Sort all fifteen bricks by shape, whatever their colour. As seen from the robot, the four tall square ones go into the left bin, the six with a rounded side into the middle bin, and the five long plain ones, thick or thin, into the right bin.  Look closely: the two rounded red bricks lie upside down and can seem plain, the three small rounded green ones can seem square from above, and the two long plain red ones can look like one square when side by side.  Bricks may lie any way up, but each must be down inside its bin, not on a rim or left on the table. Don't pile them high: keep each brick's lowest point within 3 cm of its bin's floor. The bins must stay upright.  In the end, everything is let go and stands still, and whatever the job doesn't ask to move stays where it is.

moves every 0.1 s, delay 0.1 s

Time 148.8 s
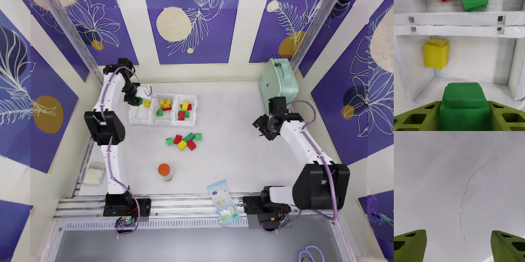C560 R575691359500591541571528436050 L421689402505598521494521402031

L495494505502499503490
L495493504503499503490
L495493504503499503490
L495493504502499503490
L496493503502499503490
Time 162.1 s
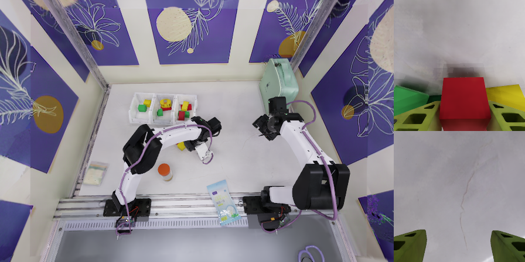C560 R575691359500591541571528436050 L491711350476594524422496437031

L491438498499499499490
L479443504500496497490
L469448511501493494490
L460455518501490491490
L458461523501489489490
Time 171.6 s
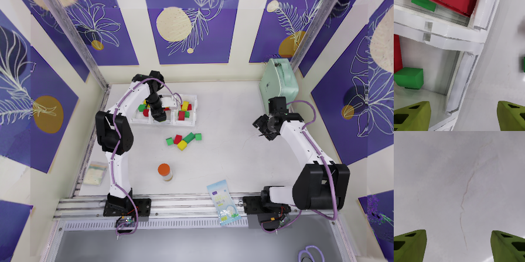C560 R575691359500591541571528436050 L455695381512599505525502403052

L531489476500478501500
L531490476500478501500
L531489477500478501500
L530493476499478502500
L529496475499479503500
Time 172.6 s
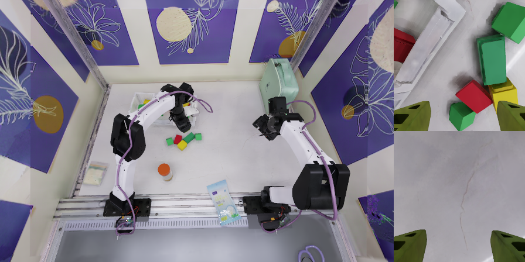C560 R575691359500591541571528436050 L481699367507600501557497418052

L507506486497490504500
L504503488497490504500
L504502489498491504500
L504501489498492504500
L503499491499493503500
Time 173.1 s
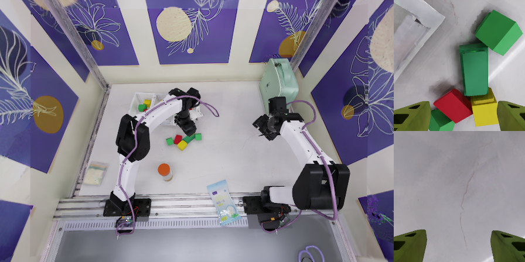C560 R575691359500591541571528436050 L485703363505600498563496422052

L502497492499493503500
L502497492499493503500
L503498492499493503500
L501496493499495503500
L499494495500496503500
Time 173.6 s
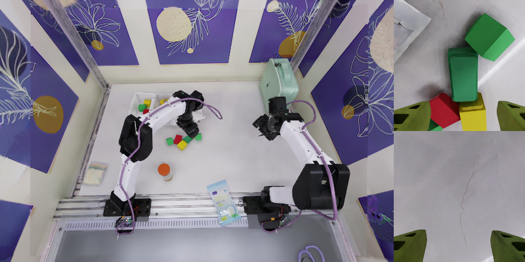C560 R575691359500591541571528436050 L488705361504600497566495425052

L497492497500496502500
L496492497500496502500
L496492497500497502500
L496492497500497502500
L497493497500498502500
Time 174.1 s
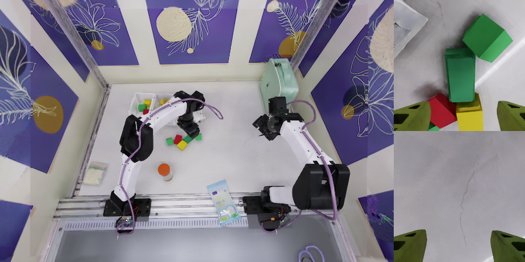C560 R575691359500591541571528436050 L488704360503600497568495427052

L498494497
L499496498
L500497499
L500497500
L500497501
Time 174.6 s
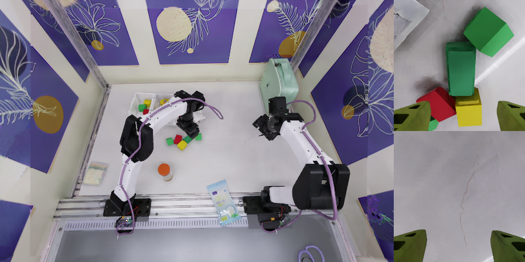C560 R575691359500591541571528436050 L488704360501600496569496428052

L501497501
L501497501
L501497501
L500497501
L500497501
L500497500
L500497501
L503511504503500498500
L505525508504500497500
L504539508504500497500
L504546507504500497500
L503537506503500498500
L503528505502500499500
L502519504500500500500
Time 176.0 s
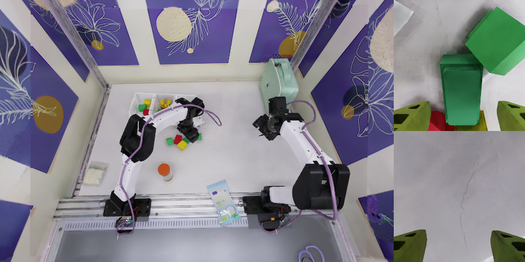C560 R575691359500591541571528436050 L488714360503600498569497428052

L499518500
L498518498
L498518498498500502500
L498518498498500502500
L497518498498500502500
L498518498498500502493
L497518498497500502493
L498515498498500502486
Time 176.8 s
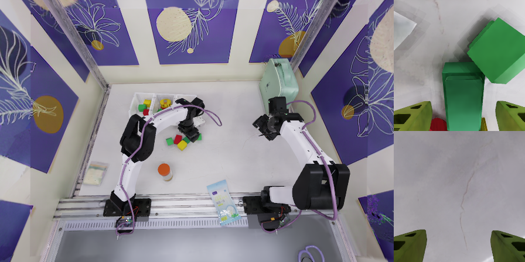C560 R575691359500591541571528436050 L488715361503600499569497428048

L498509499499500501486
L499502500500500500486
L500499501500500500486
L500498501500500500486
L500498501500500500486
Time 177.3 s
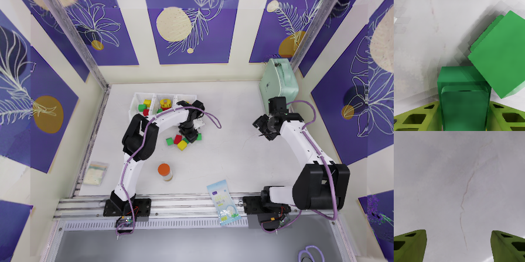C560 R575691359500591541571528436050 L488719360501600497569497428031

L500498501500500500493
L500498501500500500493
L500483501500500500493
L500469501
L500455500
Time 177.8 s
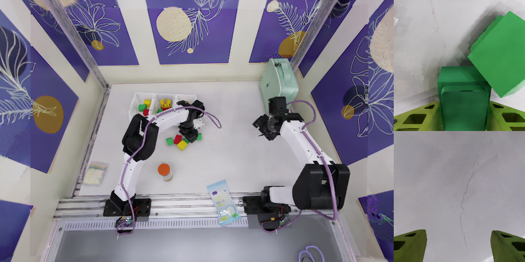C560 R575691359500591541571528436050 L488717360502600497569497428031

L498448498
L495445496500499500490
L494443497500498499490
L492446504504492495490
L493447512508488491490
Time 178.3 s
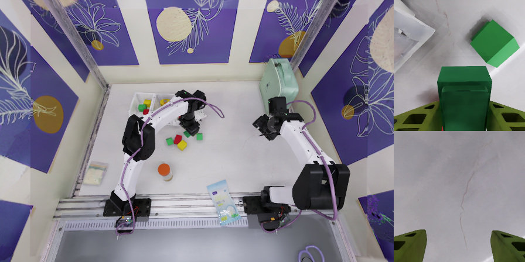C560 R575691359500591541571528436050 L490703363503600500569497428031

L491452519511483487490
L493450527514480484490
L497450532516479480490
L501455533516480478490
L503461532515480476490
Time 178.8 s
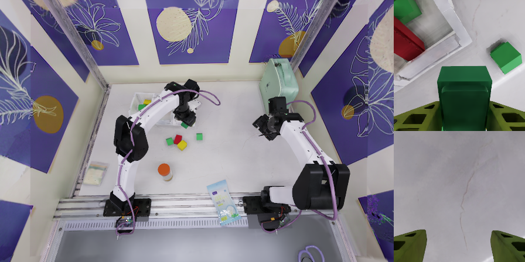C560 R575691359500591541571528436050 L486692371512599512582498442031

L505462533515481475490
L507461535515481473490
L509458537516482471490
L509459538516483470490
L509462536516485471490
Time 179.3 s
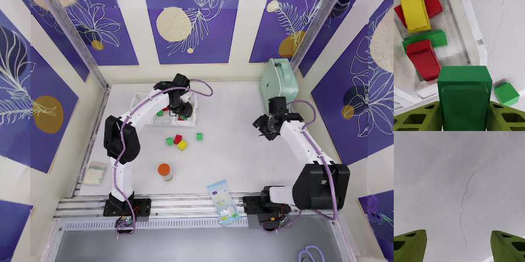C560 R575691359500591541571528436050 L485689382526592529592486463031

L510463529514489475490
L511469521513493480490
L511472515511496483490
L509475511510498486490
L508475510510499487490
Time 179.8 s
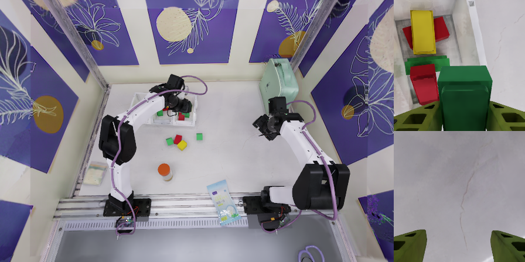C560 R575691359500591541571528436050 L486690389535585538593474474031

L506474510510499488490
L506474510510499489490
L506472510510499489490
L506472510510499489490
L505470508509500490490
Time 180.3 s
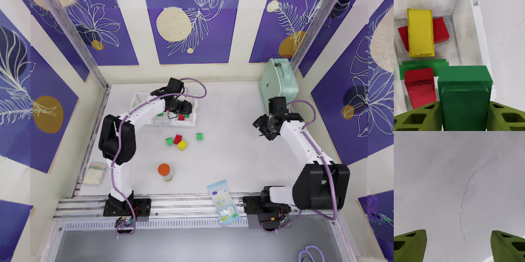C560 R575691359500591541571528436050 L486694390537583541592471475031

L505468508509500491490
L505466508509500491490
L504466507508501491490
L504467506508501491490
L504467505508501492490
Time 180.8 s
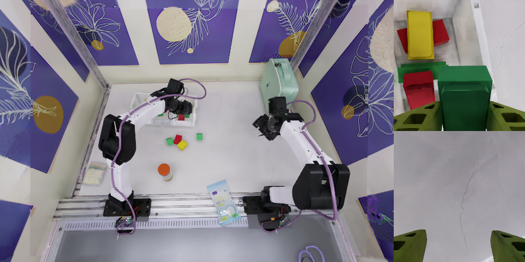C560 R575691359500591541571528436050 L486694391538582542592470475031

L504470505507501493490
L504478503505501495490
L503491502502500497490
hold
L500503500
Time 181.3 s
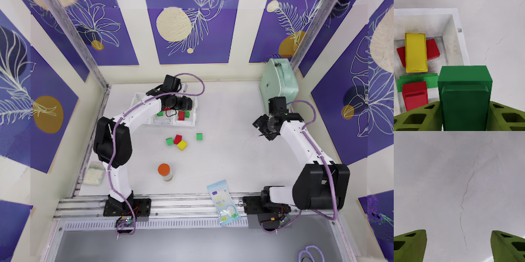C560 R575691359500591541571528436050 L488685393544576547590465472031

L499504500
L499504500
L499504500
L499503500
L499504500
L499504500
L499503500
L499503500
L499504500507500502490
L499504500515499503490
L499508500522498503490
L501499506529498503490
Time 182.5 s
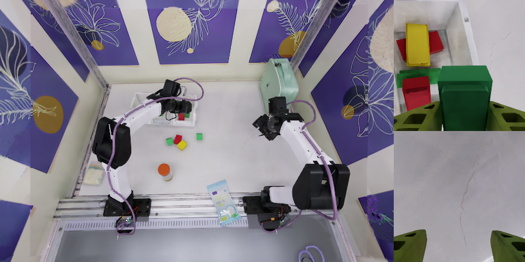C560 R575691359500591541571528436050 L486692390543576548590466473031

L507498512528499502490
L509502516524500501490
L507509517518500500490
L506520514513500500490
L505519510509500502490
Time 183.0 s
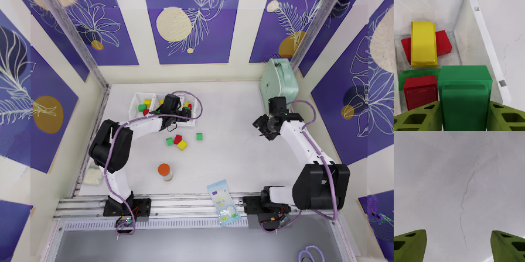C560 R575691359500591541571528436050 L485699391542566563591472468031

L504517507506500503490
L503508506505500503490
L504503505505500503490
L503506503503500504490
L502508502502500504490
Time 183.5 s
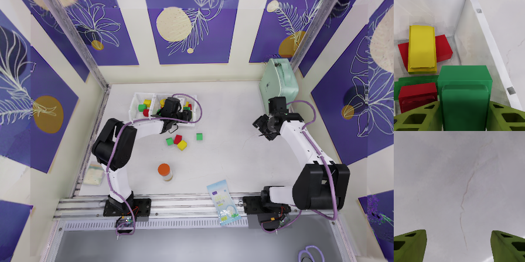C560 R575691359500591541571528436050 L486701392543562566590472468031

L502509501501500504514
L502507500501501503508
L501503500501500502505
hold
hold
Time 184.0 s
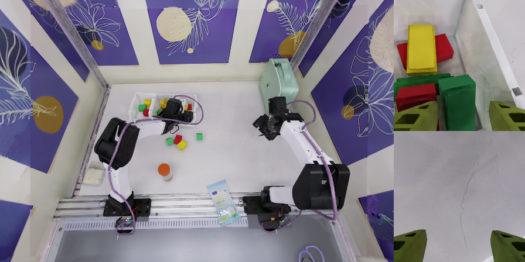C560 R575691359500591541571528436050 L487703393541562567591476467039

hold
hold
L500487499
L500473499
L500458499
L501442500
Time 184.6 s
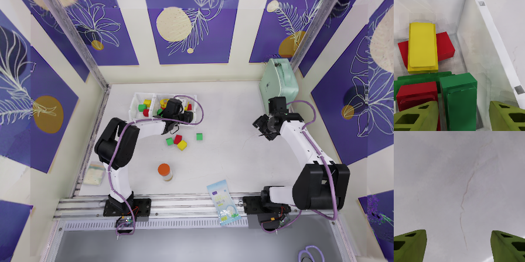C560 R575691359500591541571528436050 L486704392539564566592477467039

L501428501502500498500
L501424500502500497500
L498437490495497497500
L495454480488493496500
L493475470481489495500
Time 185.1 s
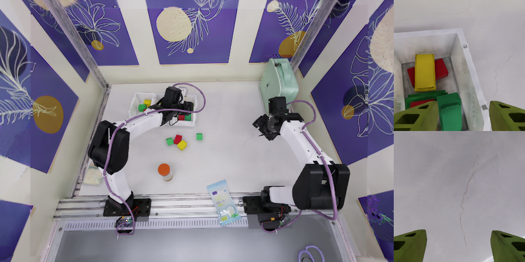C560 R575691359500591541571528436050 L487686394540563566592476468039

L492487464477486495500
L491494463476483495500
L490495464476481495500
L489494465477479495533
L488494466478478495533
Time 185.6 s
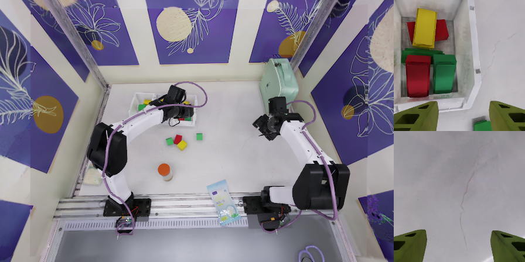C560 R575691359500591541571528436050 L487689384533578553594468489046

L488496465478477496518
L489498465478477497500
L489499465478476499500
L489501465478476500500
L488506464478475502500
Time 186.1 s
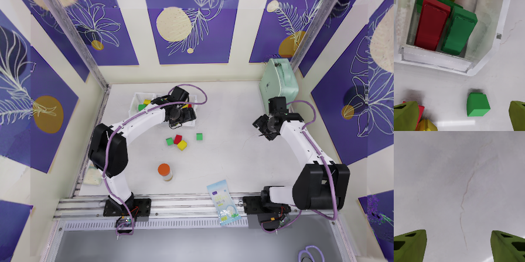C560 R575691359500591541571528436050 L485691373525588539592466519071

L486511463477475503500
L486514462476475505500
L486514462476474506500
L488507471482480505500
L488505471483481505500
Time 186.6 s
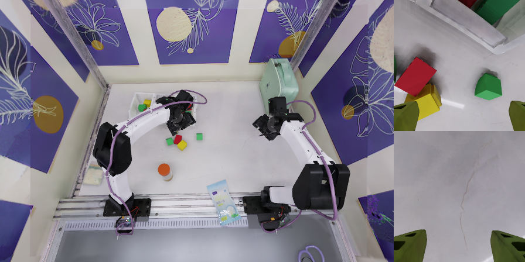C560 R575691359500591541571528436050 L483696364515596524584475547071

L488504472484482506500
L489504472485483506500
L490502476487487505500
L489501477488488505500
L489500479488488505500
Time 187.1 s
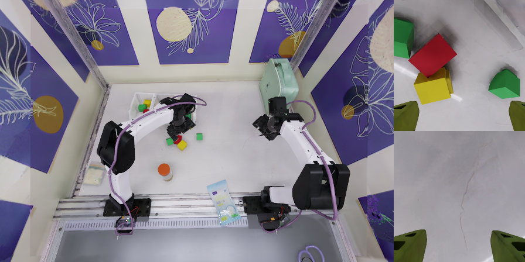C560 R575691359500591541571528436050 L482699358509598515576483562071

L490501478488489505500
L491500478488489505500
L492500477488490505500
L492499477488489505500
L492498479489491505500
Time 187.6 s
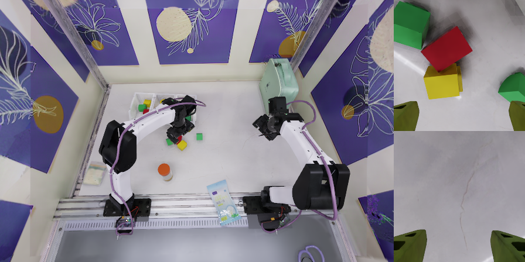C560 R575691359500591541571528436050 L481701355505599510571490570071

L492496482491493504500
L493495484492495503500
L493494485492496503500
L493495485492496503500
L493494485492496503500
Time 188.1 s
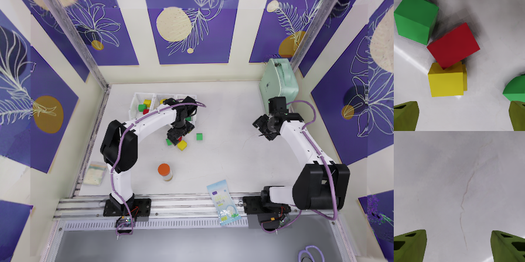C560 R575691359500591541571528436050 L481702354503600508568492573071

L493496485493497503500
L493498486493498503500
L494500488494499502500
L496500492496500501500
L498500495
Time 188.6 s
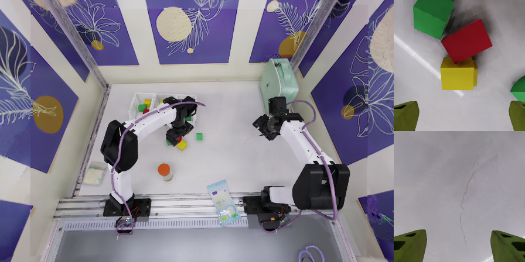C560 R575691359500591541571528436050 L479700352501600503566497575071

L499500498
hold
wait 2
L502510504502500499500
L504520506503501498500
L505530507504501498500
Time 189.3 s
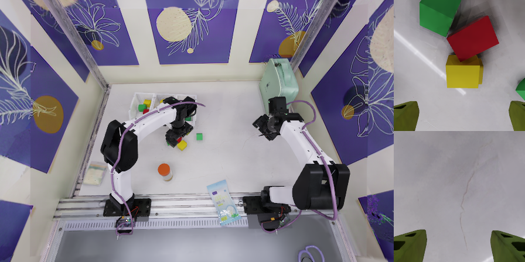C560 R575691359500591541571528436050 L479701351501600501566498575071

L504536506503501498500
L505538507503501498500
L505538507503500498500
L504528506503500498500
L503517504502500499500
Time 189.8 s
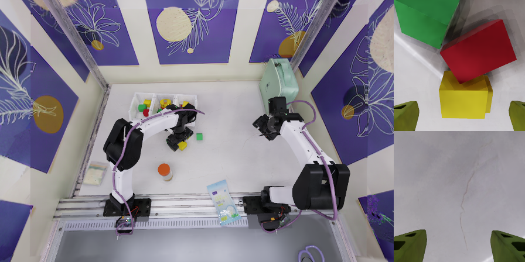C560 R575691359500591541571528436050 L479713350500600501566499575071

L502508503501501499500
L501506501500501500500
L500506501
L500506501
L501504501
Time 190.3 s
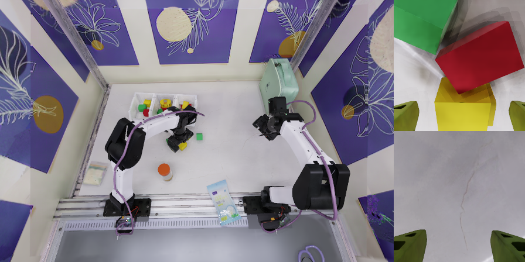C560 R575691359500591541571528436050 L479715350500600501566499575071

L501504501
L501504501501500500493
L501504501501500500493
L501504501501500500486
L501504501501500500486
L500503501501501500486
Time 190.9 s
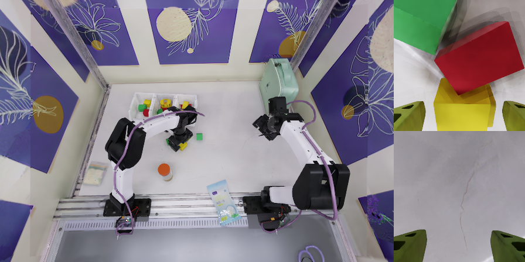C560 R575691359500591541571528436050 L479715351500600501566499575057

L500503500500500500486
L499502500500500500486
L499501500500500500486
L499501500500500500486
L499501500500500500486
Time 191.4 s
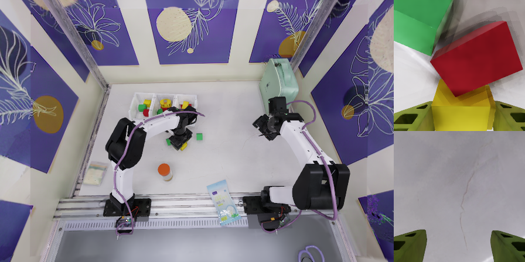C560 R575691359500591541571528436050 L479715351501600502566498575041

L499501500500500500486
L499501500500500500493
L499501500500500500493
L499486500500500500493
L499472499
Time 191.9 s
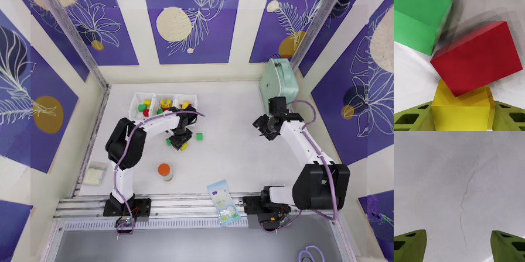C560 R575691359500591541571528436050 L479715351501600502566498575040

L499457500
L499443500
L498435503
L492433501501499500490
L480441506502496501490
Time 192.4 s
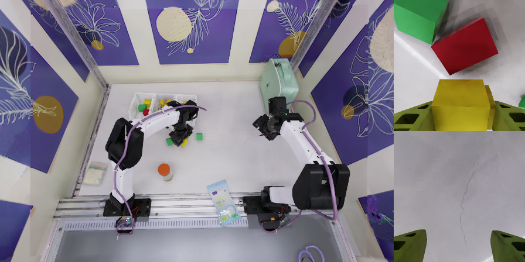C560 R575691359500591541571528436050 L481707352500600501566499575040

L469449512503493502490
L459458519504490502490
L455463525506489503490
L456465527508490503490
L458466528509491503490
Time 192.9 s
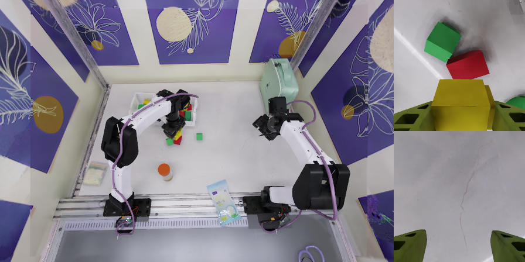C560 R575691359500591541571528436050 L471698359499600501557500582039

L458466529509491503490
L457466530509491504490
L456468530509490504490
L456472529508490505490
L456476528507490505490
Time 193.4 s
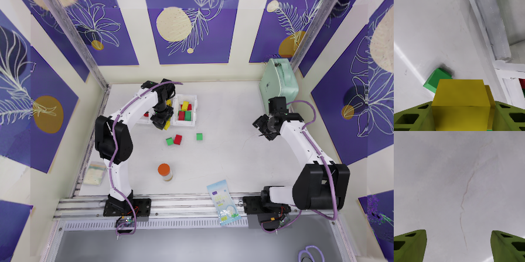C560 R575691359500591541571528436050 L457693371498600509544493589039

L456479528506491505490
L456483528505491505490
L456484528505491505490
L456484528505490505490
L456483528505490505490
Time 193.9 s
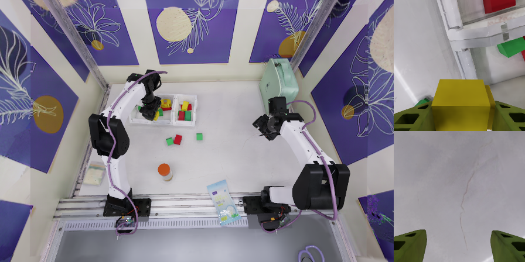C560 R575691359500591541571528436050 L443689382495599516531487594039

L456485527505490505490
L455487526505490505490
L457489523505490505490
L462490521505491504490
L467490518504492504490
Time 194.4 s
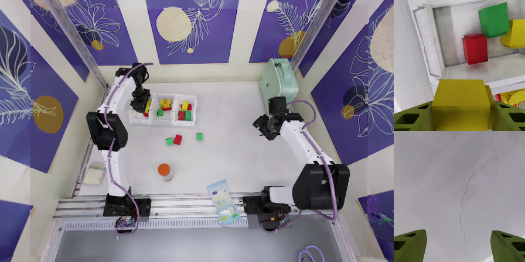C560 R575691359500591541571528436050 L429689393491598520519482596039

L476489513503494504490
L479489510503495504490
L480489507503495504490
L479489507503495504490
L478489508503494504490
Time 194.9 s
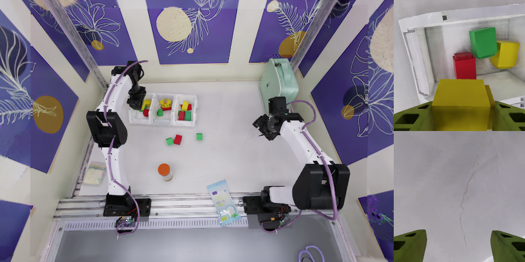C560 R575691359500591541571528436050 L423689398490597522515479597039

L479489509503495503490
L480489508503495503490
L481489506503495503490
L481489506502495503490
L484489505502495503490
